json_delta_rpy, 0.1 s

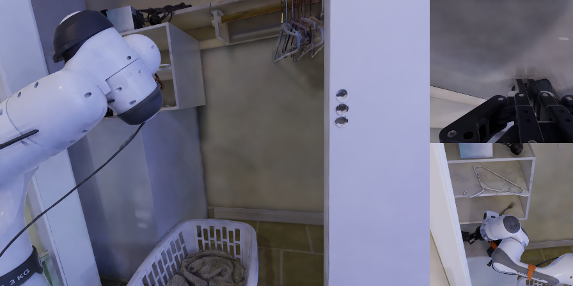R 433 455 826, 20 66 -72, -95 30 1, 9. Camera 63 -589 835, 69 69 -20, 69 -72 -10

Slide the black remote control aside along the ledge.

{"arm": {"position": {"x": -0.4, "y": 1.2, "z": -0.1}, "grip": 0.09}}
